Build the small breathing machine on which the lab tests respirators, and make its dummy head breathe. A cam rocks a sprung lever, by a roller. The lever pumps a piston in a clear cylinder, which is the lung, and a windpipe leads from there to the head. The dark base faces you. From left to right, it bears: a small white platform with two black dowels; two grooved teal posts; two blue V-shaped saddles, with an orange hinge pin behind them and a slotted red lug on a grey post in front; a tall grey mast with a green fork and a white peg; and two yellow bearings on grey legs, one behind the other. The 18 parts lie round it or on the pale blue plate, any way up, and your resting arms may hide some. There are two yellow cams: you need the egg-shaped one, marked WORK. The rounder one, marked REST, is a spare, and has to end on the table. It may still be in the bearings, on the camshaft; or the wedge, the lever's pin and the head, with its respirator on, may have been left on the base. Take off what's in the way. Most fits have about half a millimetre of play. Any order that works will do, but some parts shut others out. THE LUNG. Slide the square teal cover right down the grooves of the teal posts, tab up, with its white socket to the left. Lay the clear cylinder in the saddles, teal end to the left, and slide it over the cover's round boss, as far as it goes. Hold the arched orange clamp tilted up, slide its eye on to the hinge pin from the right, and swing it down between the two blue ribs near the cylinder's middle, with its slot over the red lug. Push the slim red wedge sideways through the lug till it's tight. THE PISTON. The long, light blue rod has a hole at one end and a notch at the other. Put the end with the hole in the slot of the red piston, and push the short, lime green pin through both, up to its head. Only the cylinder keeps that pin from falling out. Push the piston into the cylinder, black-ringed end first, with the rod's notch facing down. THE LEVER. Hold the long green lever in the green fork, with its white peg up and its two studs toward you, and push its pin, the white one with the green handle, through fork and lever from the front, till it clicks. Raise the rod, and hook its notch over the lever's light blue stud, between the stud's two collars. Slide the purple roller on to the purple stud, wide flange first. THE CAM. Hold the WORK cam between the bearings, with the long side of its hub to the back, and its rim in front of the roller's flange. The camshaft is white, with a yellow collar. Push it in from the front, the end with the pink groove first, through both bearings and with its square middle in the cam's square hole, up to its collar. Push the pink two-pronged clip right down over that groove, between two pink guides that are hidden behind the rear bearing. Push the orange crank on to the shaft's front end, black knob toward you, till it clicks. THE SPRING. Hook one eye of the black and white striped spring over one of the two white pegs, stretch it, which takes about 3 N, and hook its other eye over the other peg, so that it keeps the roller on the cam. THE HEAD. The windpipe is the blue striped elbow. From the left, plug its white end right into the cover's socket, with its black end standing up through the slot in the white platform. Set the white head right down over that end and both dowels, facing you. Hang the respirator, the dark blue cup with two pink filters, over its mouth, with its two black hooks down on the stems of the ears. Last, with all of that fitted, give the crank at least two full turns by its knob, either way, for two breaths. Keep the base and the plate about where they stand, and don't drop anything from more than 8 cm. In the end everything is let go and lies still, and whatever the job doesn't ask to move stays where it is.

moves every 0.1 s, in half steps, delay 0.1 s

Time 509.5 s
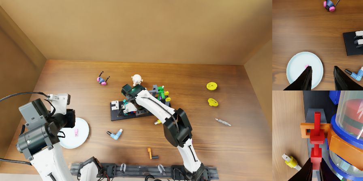C561 R512707330525597506486497599011 L426648307496578563600504501031

R467496488496496518490
R467496488496496518490
R468496489496496518490
R468496489496496518490
R468496489496496518490
R477496490497498515490
R484496492497500512490
R489498493496500511490
R495498497497500510490
R500498497498502507490
R506498498497502505490
R507498499497502505490
R507498499497502505490
R507498499497502505490
R507498499498502504490
R507498499498502504490
R507498499497502505490
R507498499497502505490
R507498499
R507498499
R507498499
R507498499
R507498499
R507498499
R507498499
R504500502498502507490
R501500502499502508490
R501500502497502510490
R501500502499502511490
R501502502499502511490
R503502500499502511490
R503502500499502511490
